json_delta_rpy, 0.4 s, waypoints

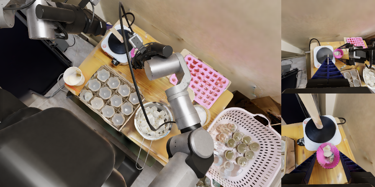R 469 125 72, 20 60 -77, 97 -22 8, 74. L 443 241 218, 64 -26 -73, -12 -96 23, 2. Camera 194 -99 935, 15 12 -98, 61 -79 0

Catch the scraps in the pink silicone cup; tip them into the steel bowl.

{"right": {"position": {"x": -0.1, "y": 0.1, "z": 0.0}, "grip": 0.65}, "left": {"position": {"x": -1.1, "y": 15.6, "z": 3.3}, "rotation": {"roll": 0.8, "pitch": -0.3, "yaw": 1.3}, "grip": 0.00}}
